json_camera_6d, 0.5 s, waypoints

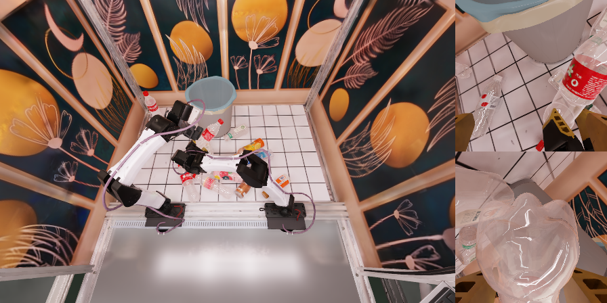R -156 -31 965, 2 -58 81, -74 -56 -38, 50. L -182 -120 840, 6 -19 98, 87 48 4, 93. Camera 954, -3 -51 -86
{"right": {"position": [-0.156, -0.031, 0.965], "rotation": [-0.676, 0.590, 0.441, -0.736, -0.561, -0.378], "gripper": 0.050}, "left": {"position": [-0.182, -0.120, 0.840], "rotation": [0.484, -0.853, -0.196, 0.873, 0.485, 0.045], "gripper": 0.093}}

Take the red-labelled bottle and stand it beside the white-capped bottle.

{"right": {"position": [-0.160, -0.038, 0.951], "rotation": [-0.710, 0.559, 0.429, -0.704, -0.576, -0.416], "gripper": 0.045}, "left": {"position": [-0.104, -0.090, 0.876], "rotation": [0.717, -0.696, -0.043, 0.697, 0.715, 0.047], "gripper": 0.094}}
